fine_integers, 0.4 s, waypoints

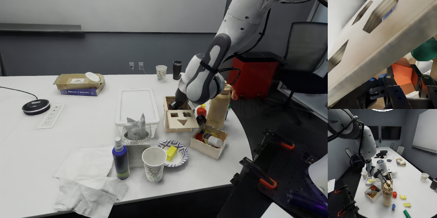R 640 -74 76, 36 2 -93, -3 100 1, 31. Camera 160 535 605, 56 -62 -56, -72 -69 4
64029,-7359,7602,-429,27688,249,3074

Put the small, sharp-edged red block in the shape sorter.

64245,-7206,7652,-460,27642,144,0
